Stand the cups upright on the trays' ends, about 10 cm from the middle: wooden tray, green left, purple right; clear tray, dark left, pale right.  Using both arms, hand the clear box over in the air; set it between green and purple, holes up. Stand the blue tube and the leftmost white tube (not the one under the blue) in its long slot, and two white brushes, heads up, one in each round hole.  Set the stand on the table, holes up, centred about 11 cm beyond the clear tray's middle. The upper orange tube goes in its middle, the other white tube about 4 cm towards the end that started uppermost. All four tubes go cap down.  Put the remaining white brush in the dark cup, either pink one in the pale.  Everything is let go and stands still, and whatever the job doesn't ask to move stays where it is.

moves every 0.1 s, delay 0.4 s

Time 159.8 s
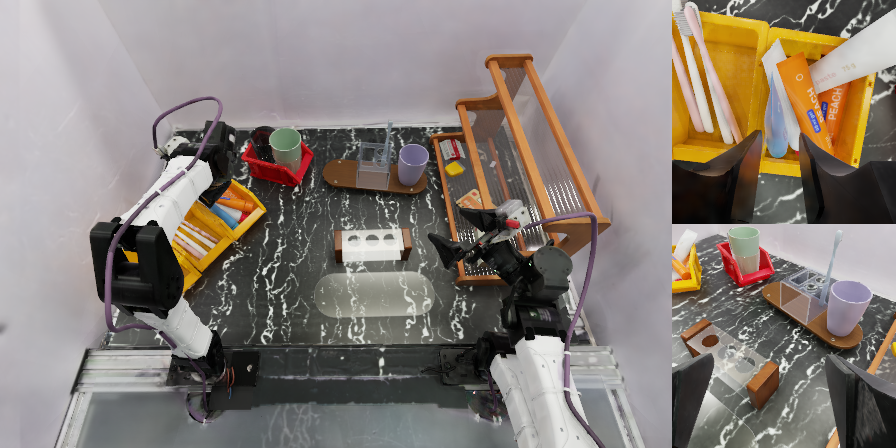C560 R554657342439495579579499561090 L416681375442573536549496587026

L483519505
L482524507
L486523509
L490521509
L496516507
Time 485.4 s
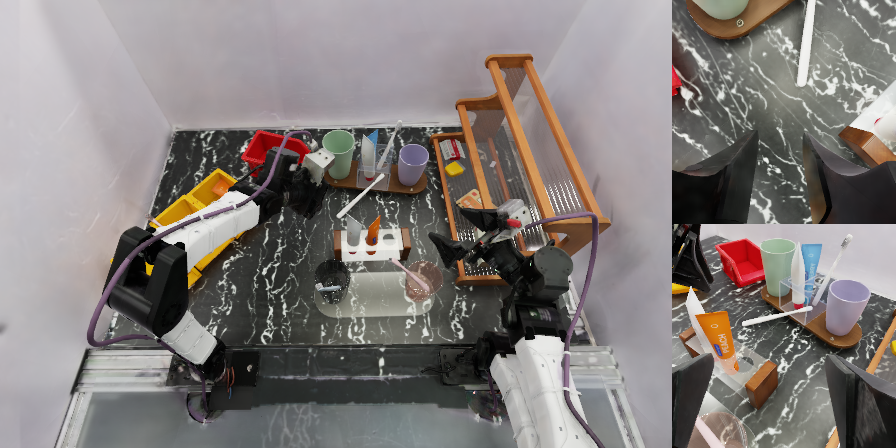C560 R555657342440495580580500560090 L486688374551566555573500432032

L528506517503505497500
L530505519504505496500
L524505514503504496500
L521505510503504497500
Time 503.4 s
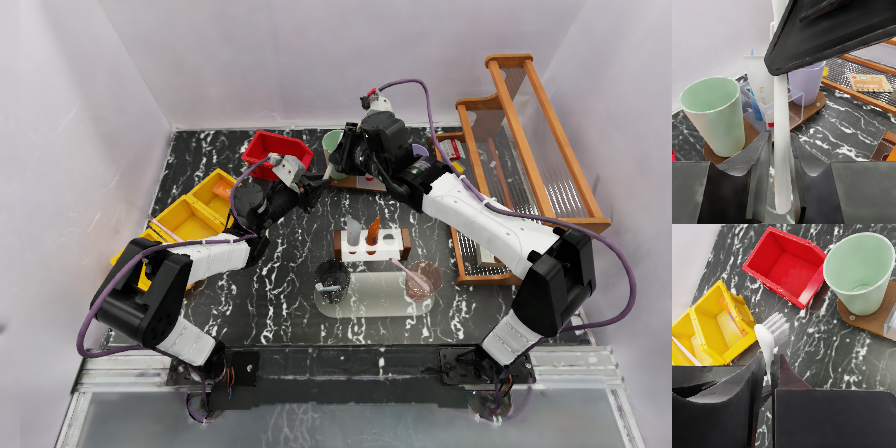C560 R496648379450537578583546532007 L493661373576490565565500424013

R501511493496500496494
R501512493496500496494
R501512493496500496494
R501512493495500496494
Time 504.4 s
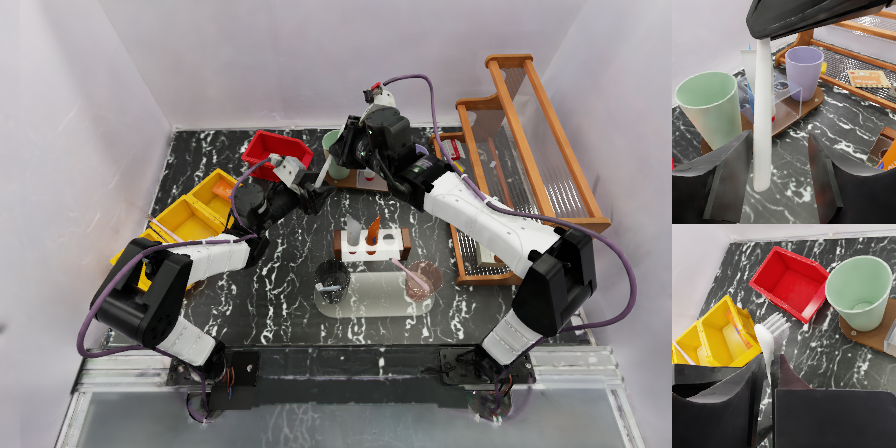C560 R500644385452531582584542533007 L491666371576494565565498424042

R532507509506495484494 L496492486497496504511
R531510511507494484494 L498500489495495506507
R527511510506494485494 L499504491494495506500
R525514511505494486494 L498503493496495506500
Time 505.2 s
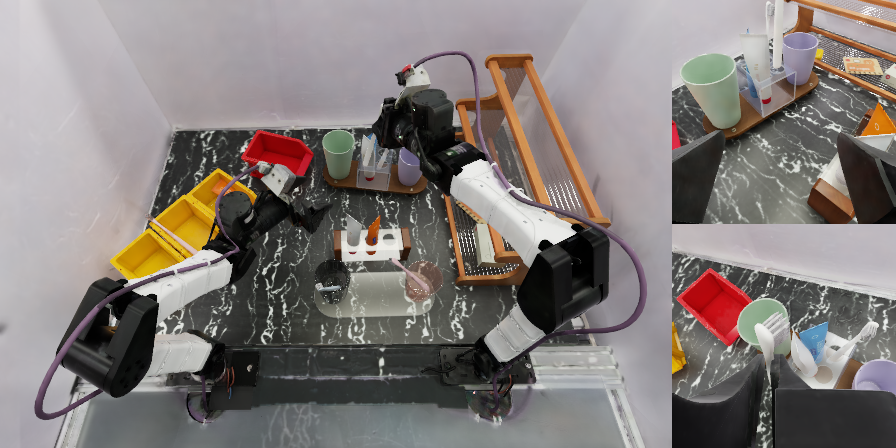C560 R523642399459525588591514539007 L487661363574500567567498426089

R498529505495496493494 L500492501503498502500
R497530505495496494494 L501490501503498501500
R498528505495497495494 L501489501504498501500
R497524502495497496494 L501487501504499500500
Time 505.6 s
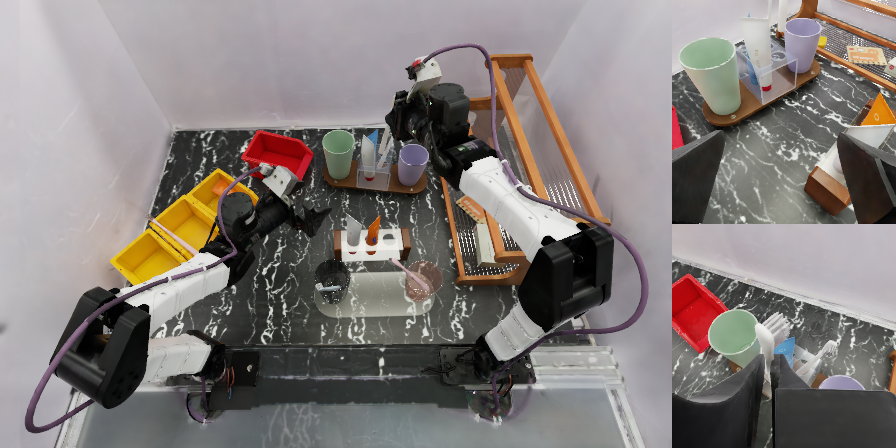C560 R527640402459521589591506541007 L487663362573505569569497427089

R496523501494498497494 L501486501505499500500
R495524501494498497494 L501486501505499500500
R495525502494498497494 L501486501505499500500
R495524501494498497494 L501486501505499500500
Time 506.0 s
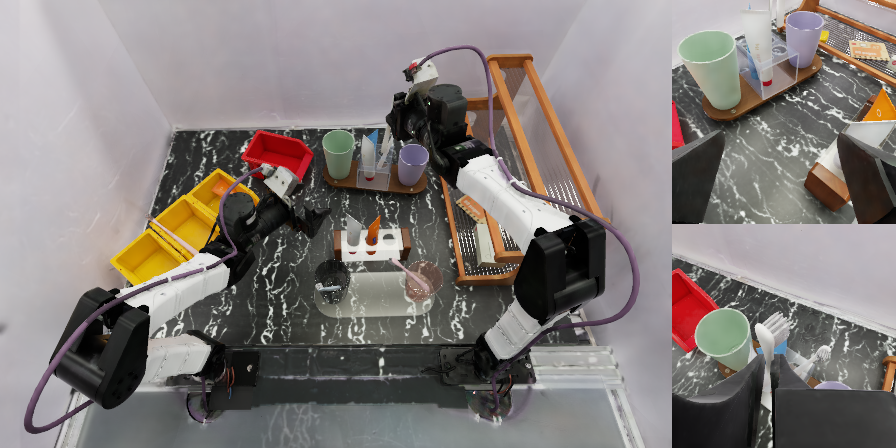C560 R528643405459521589591502542007 L487664362572506569569497428089

R496521499494498498494 L501486501505499500500
R496518497494498498494 L501486501505499500500
R496517496494498498494 L501487501504499500500
R496518496493498498494 L501490502503499500500
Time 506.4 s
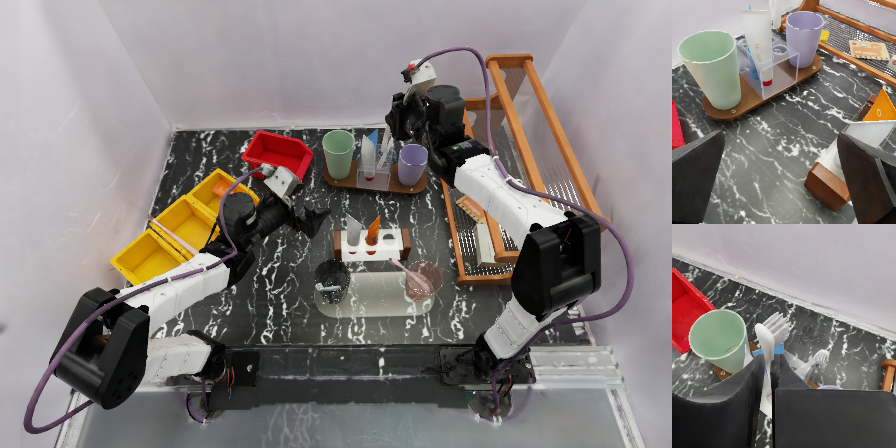C560 R528646407459521588591501542007 L487664362572506569569497428089

R496519496493498498494 L501493502
R496518496493498498494 L501496502
R496518496493498498494 L501497502
R496518495493498498494 L501496502
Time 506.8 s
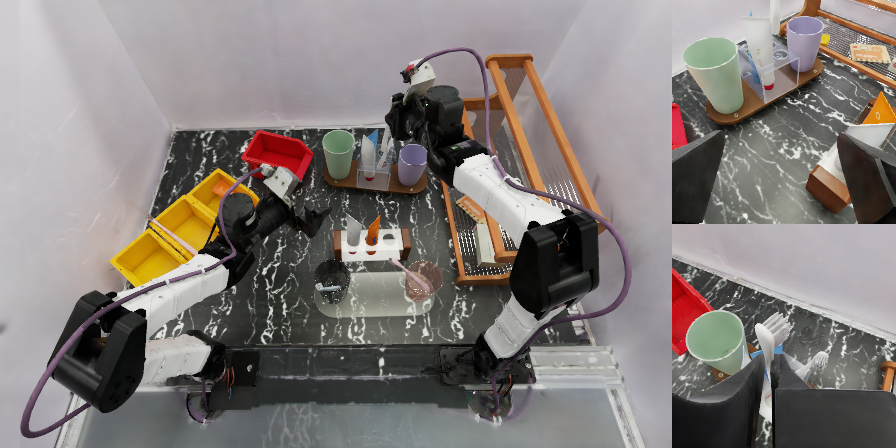C560 R528645407459521589591501542007 L487661362572504570570499428089

R496518495493498498494 L501496502
R496518495493498498494 L501496502
R496518495493498498494 L501496502
R496518495493498498494 L501496502
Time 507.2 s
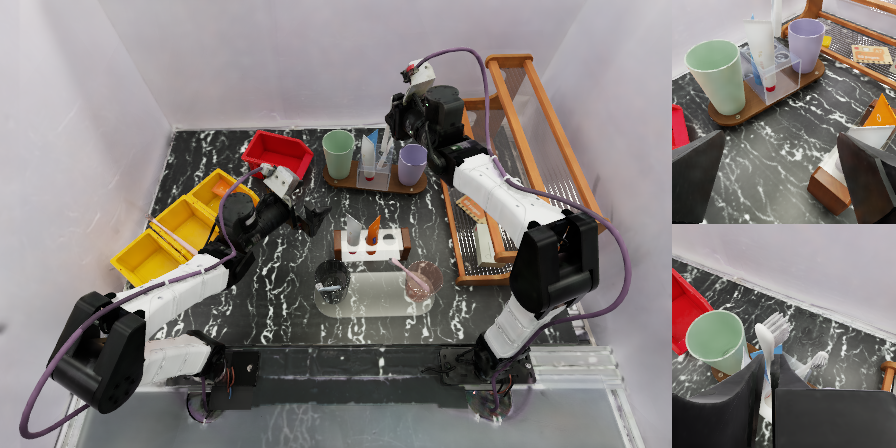C560 R528646407458521588590501543007 L487661362571504570570500429089

R496518496493498498494 L501496501
R497516496494499498494 L501497501
R497512496495499498494
R498507497497499499494
R498505497
R498504497
R498504497
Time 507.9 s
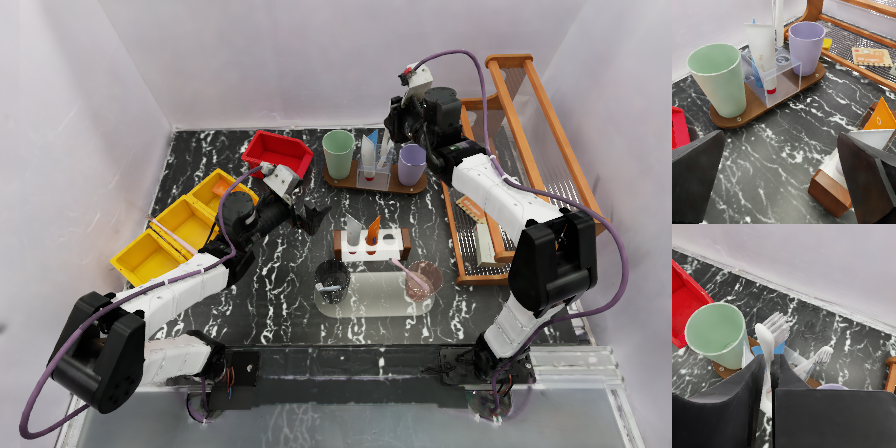C560 R527649407458525587590502543007 L487661362571504570570500429089

R498504497
R498504497
R498504497
R498504497
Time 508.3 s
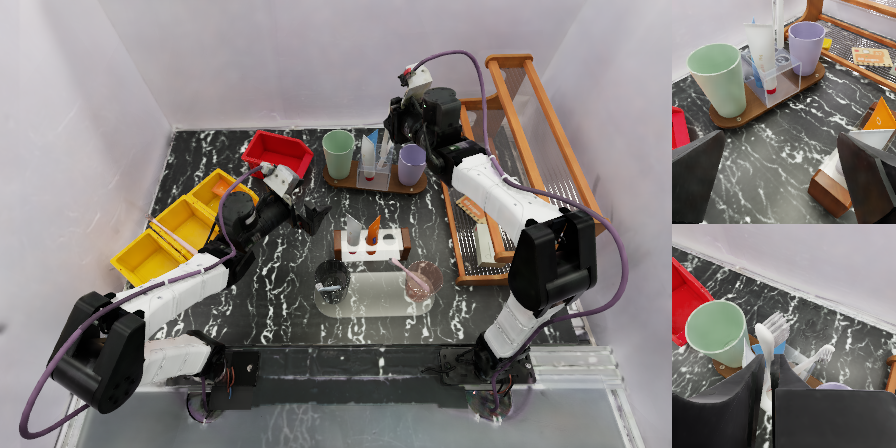C560 R527649407457525587590502544007 L487661362571504570570500429089

R498504497
R499503498
R500502499
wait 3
R499506499
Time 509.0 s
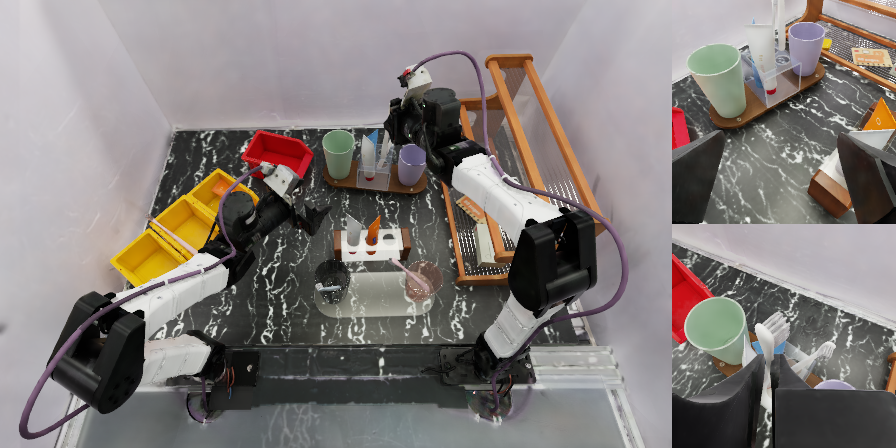C560 R527650407457526587590502544007 L487660362571503570570500429089

R499511499
R499516500501500500494
R499520500
R499518501503500500494
R499515502505500501494
R499514503506500502494
R500515502506500503494
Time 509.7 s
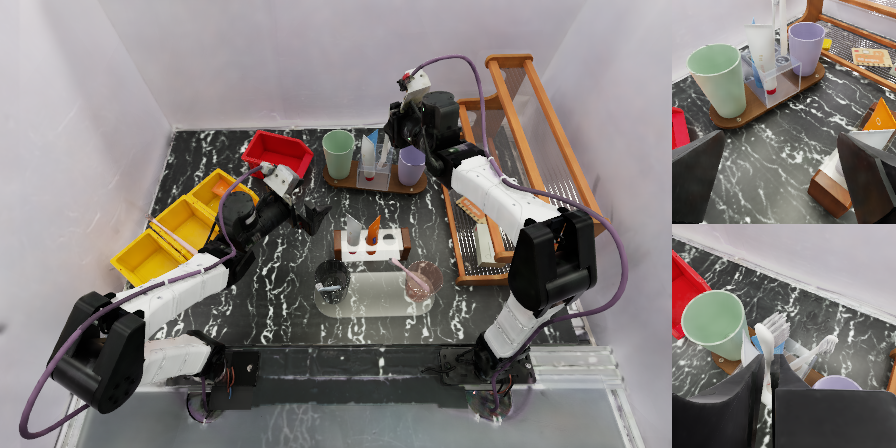C560 R528654406458529586590502544007 L487660362571503570570500429089

R501514503506500503494
R501514502505500504494
R501512502506500505494
R501512502505500505494
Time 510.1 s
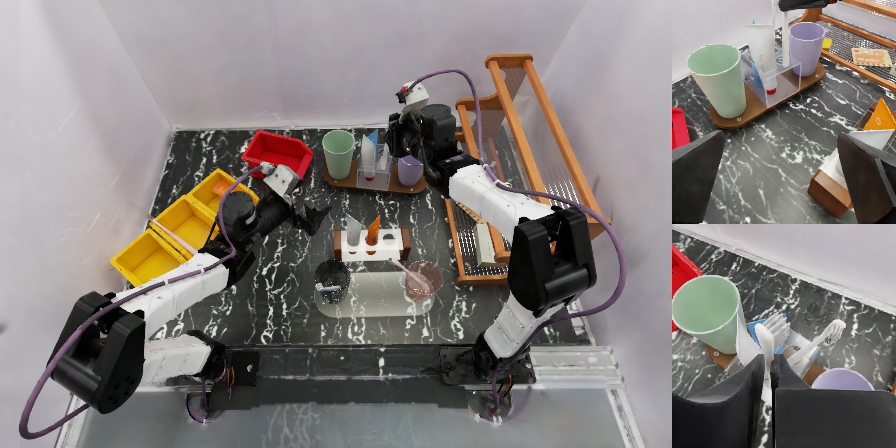C560 R528661405458528586590502544007 L487660362571503570570500429089

R502507502505500505494
R502505503504501505494
R503503503504501505494
R504504502504501505494
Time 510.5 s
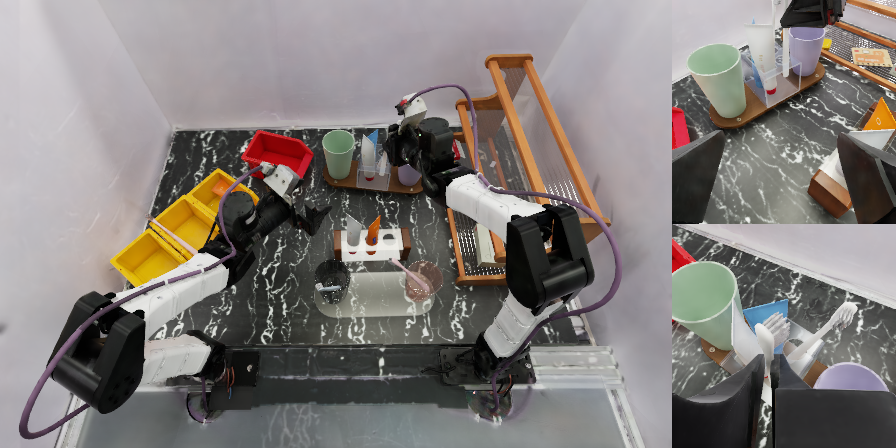C560 R528667404456525586589502545007 L487660362571504570570500429089

R504506502503501505494
R505507502502501505494
R504506502502501505494
R504506502502501505494
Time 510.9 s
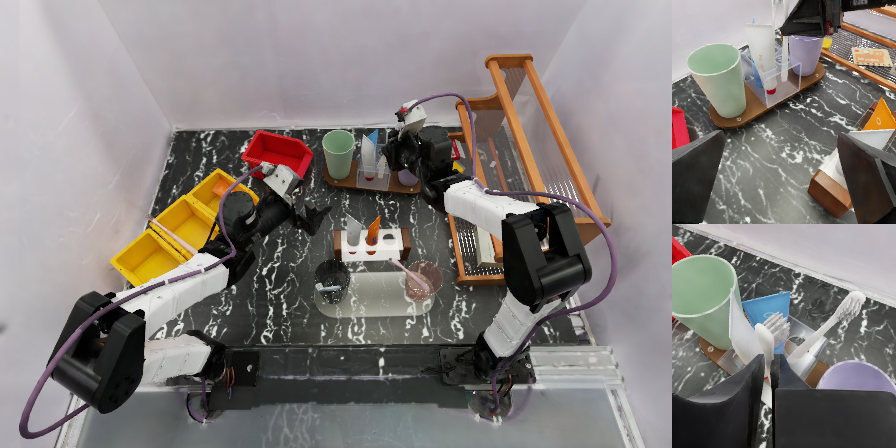C560 R528669405456523587589502545007 L487661362571504570570500429089

R504504501502501504494
R503501501502501504494
R503499501502501503494
R503498502502501503494
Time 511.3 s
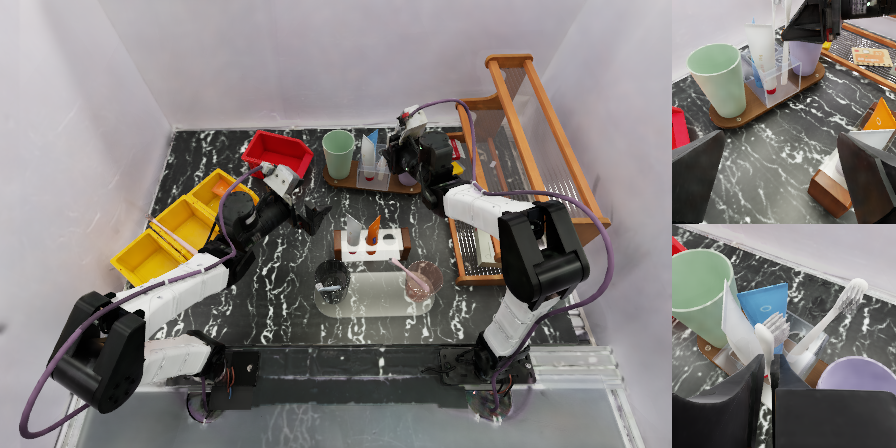C560 R528672404455521587589503545007 L487661362571504570570500429089

R503499501501501503494
R503500501501501503494
R503500501501501503494
R504500501501502503494
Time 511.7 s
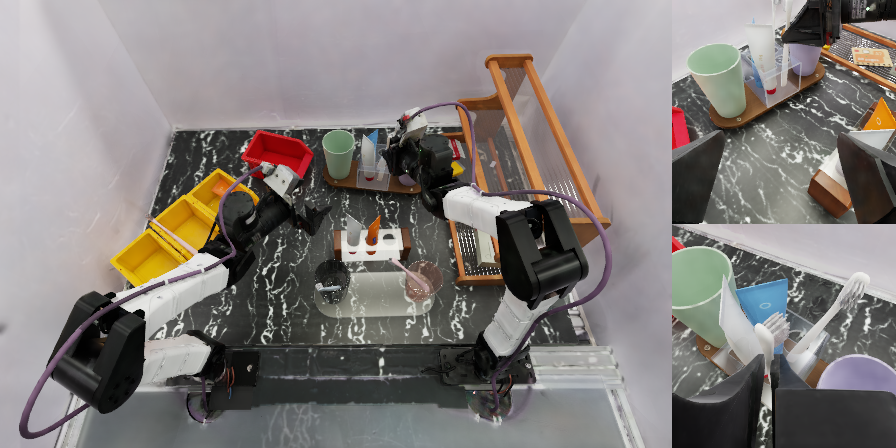C560 R528672405455520587589503545007 L487661362571504570570500429089

R504501501500502503494
R504501501
R504501501
R504501501
R504501501
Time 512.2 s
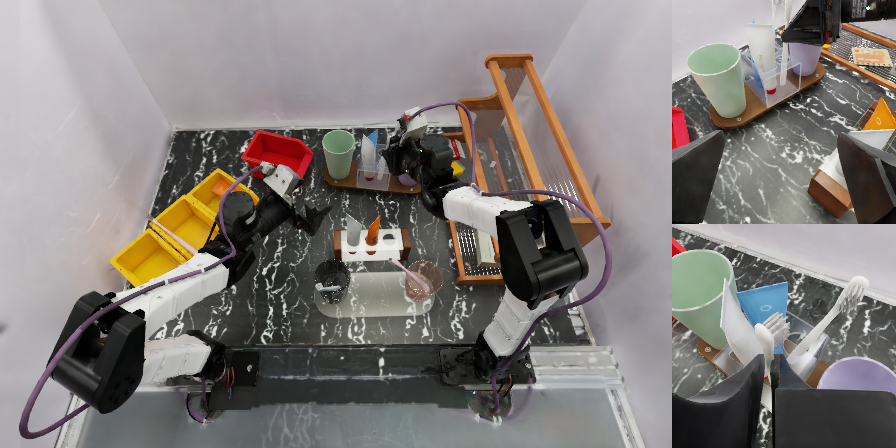C560 R528672405455520587589503546007 L487661362571504570570500429089

R504501501
R504501501
R503501501
hold
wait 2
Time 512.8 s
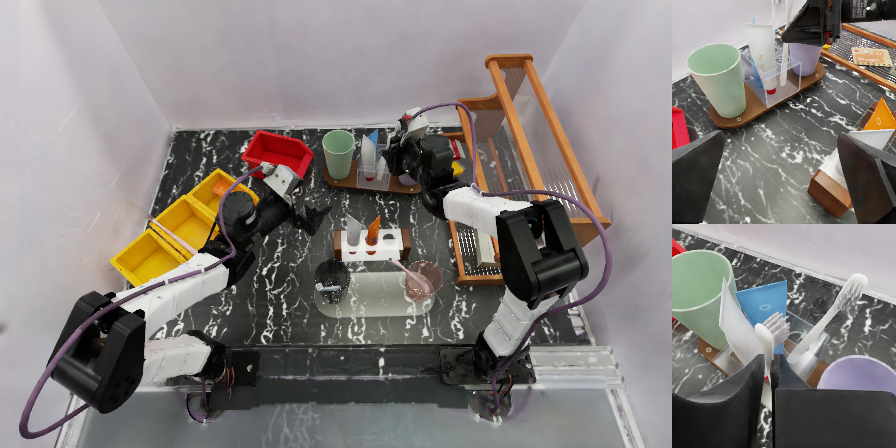C560 R529672405455519587589505545007 L487661362571504570570500429089

hold
hold
hold
R501502499
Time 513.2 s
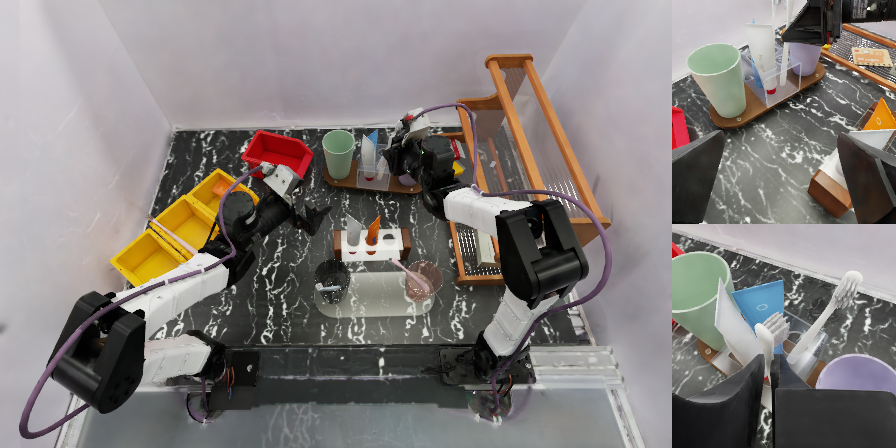C560 R529672405455518588589506544007 L487661362571504570570500429089

R503502499501500500494
R503503499
R503502500
R502500501
hold
R501500501
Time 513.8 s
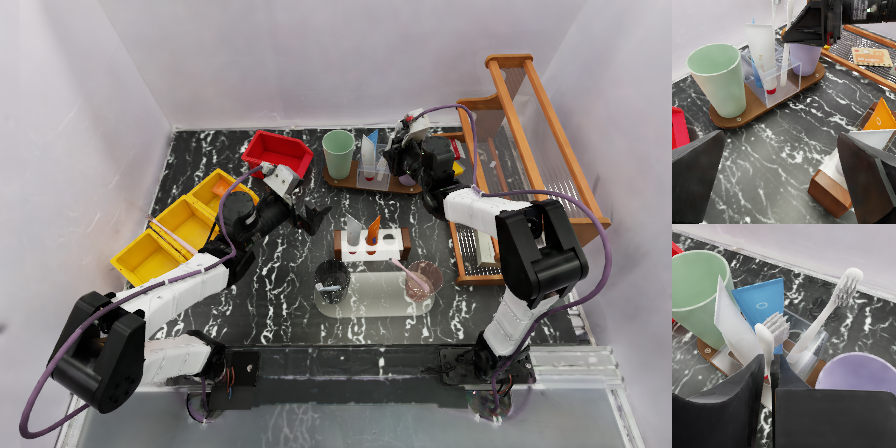C560 R529673404456519588590506544007 L487661362571504570570500429089

R501501501
R501502500
R501502500
hold
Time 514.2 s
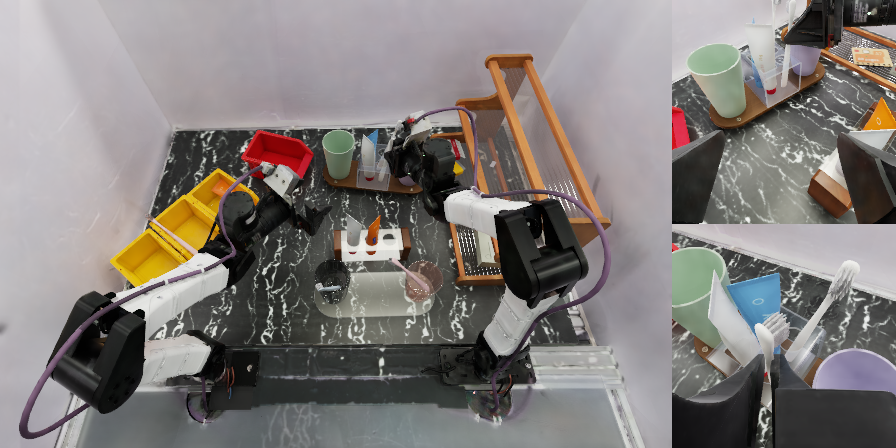C560 R530674404456518588590506544007 L487661362571504570570500429089

hold
hold
hold
R500501501
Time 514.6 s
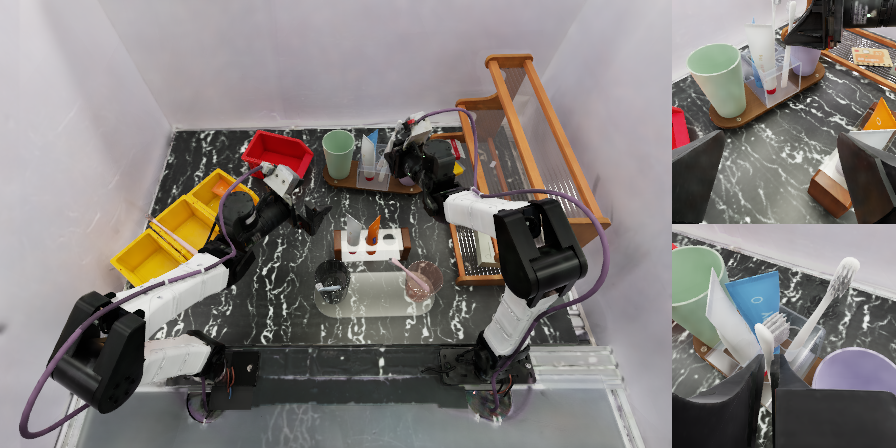C560 R530674404456518588590506544007 L487661362571504570570500429089

R500502501
R500503501
R499503500
R500504500
R500505499
R500506499
R499506499
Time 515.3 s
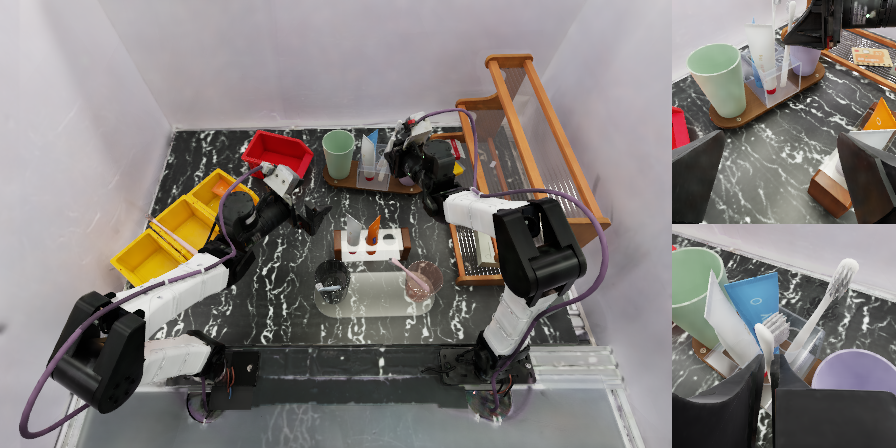C560 R530674405456517588590506544007 L487661362571504570570500429089

R499506499
R500506499
R500506499
R500506499
